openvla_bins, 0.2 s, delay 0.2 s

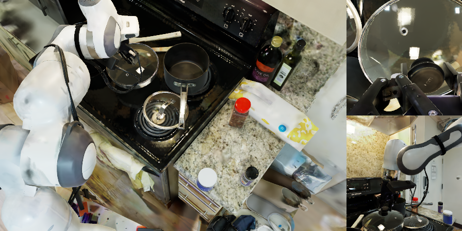R -166 -215 1097, 15 29 94, -78 -55 30, 54. Camera 1003, -1 -45 -89

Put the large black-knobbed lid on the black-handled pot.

104 106 117 127 126 125 39
